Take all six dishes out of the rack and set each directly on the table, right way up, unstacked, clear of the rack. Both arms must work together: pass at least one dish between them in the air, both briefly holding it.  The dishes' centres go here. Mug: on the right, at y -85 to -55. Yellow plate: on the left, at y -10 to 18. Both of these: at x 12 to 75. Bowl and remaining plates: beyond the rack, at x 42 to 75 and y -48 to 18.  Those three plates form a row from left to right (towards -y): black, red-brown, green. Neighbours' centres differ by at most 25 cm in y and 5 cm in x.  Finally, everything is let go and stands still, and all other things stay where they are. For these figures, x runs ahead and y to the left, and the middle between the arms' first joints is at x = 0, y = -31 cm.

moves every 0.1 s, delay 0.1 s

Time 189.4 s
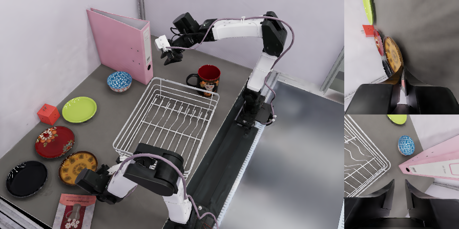C551 R493710493421561494460456580032 L427751377466561572549577459006

L497501502502502504495
L497503502502502503494
L498505501502502503494
L499503501502502503494
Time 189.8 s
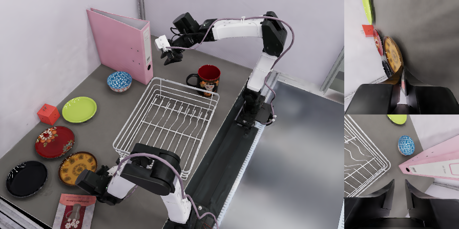C551 R493710493421561494460456580032 L426752378465560572548578459006

L501502500501502502494
L501502500
L501501500
L502501500
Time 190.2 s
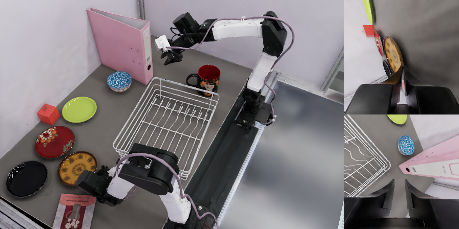C551 R493710493421561494460456580032 L426753378464559573546579459006

L502501500
L502501500
hold
hold
hold
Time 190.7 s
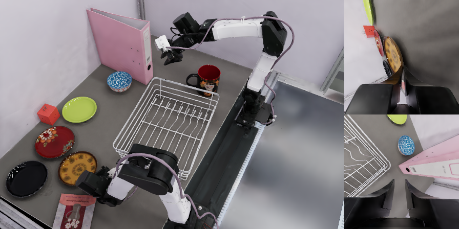C551 R493710493421561494460456580032 L426753378465558573545579459006

hold
hold
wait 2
L500500500500500500526
L499500500500500500526
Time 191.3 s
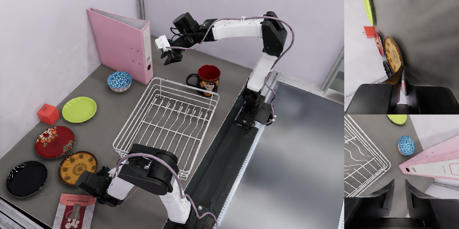C551 R493710493421561494460456580032 L426753378465558574545579459006

L499500499500500500524
L500502498
L503498493
L506493488
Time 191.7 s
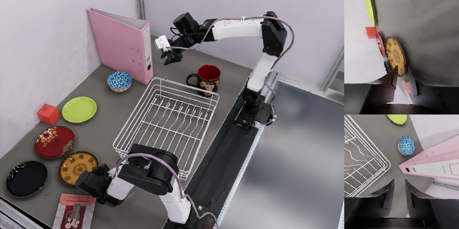C551 R493710493421561494460456580032 L426752378465557574544580459031

L510485480
L516477474
L520468473
L524468475500501497500
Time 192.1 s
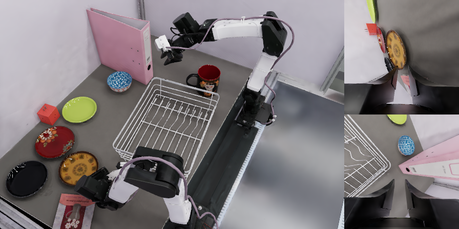C551 R493710493421561494460456580032 L426748372463556574544581460031

L523468484500501495500
L521468492500501493500
L515471501499502493500
L506469505499502494500
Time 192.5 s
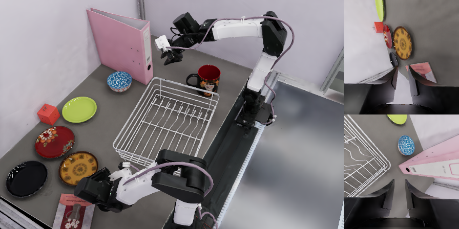C551 R493710493421561494460456580032 L430737367462555574543581461031

L502476505499501496500
L504486504499501496500
L507495502499501496500
L506495502499501497500
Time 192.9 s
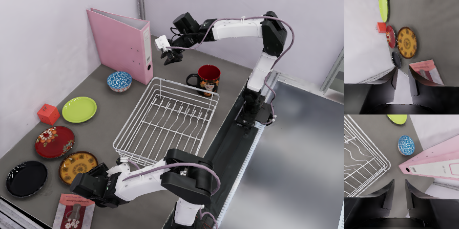C551 R493710493421561494460456580032 L430731367463557574545580461031

L504493503
L502492503
L501491503
L500492502
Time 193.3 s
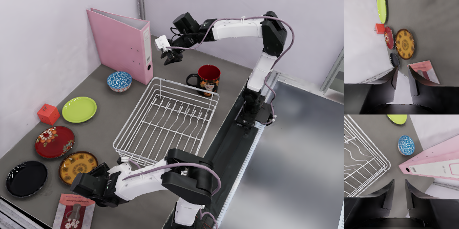C551 R493710493421561494460456580032 L431731367465558574547579460031

L499496500
hold
hold
L499502499
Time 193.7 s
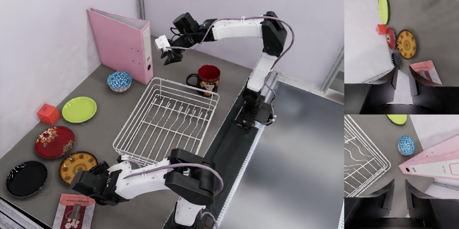C551 R493710493421561494460456580032 L431729368465558574546579460031

hold
hold
hold
hold
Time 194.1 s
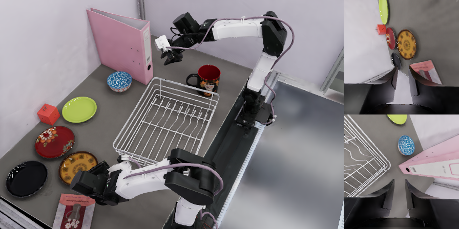C551 R493710493421561494460456580032 L431729368465558574546579460031

hold
hold
hold
hold
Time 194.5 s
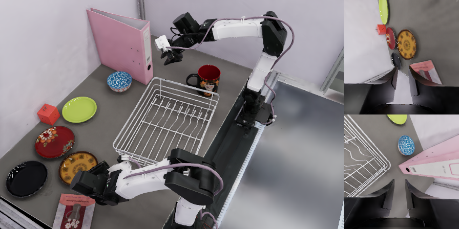C551 R493710493421561494460456580032 L431729368465558574546579460031

hold
hold
hold
hold
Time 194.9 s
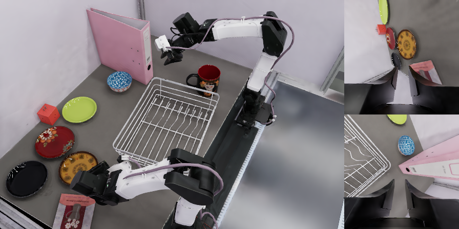C551 R493710493421561494460456580032 L431729368465558574546579460031

done
